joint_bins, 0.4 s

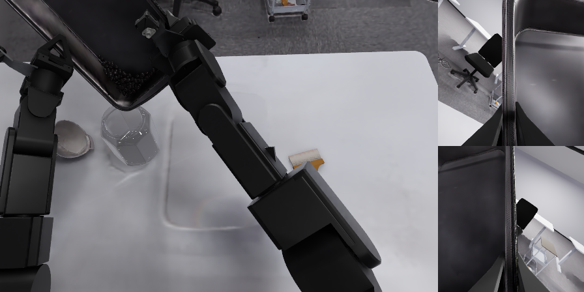R joints -52 0 44 -67 -1 -5 21, 666 75 332, 89 45 1, 38 -77 51, 12. L joints 34 -14 -1 69 59 4 -10, 674 316 262, 100 0 8, -5 -69 72, 12. Camera 212 -64 720, 46 6 -89, 7 -100 -3

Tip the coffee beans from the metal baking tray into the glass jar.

132 130 132 120 138 121 123 0 123 128 131 127 130 114 139 0
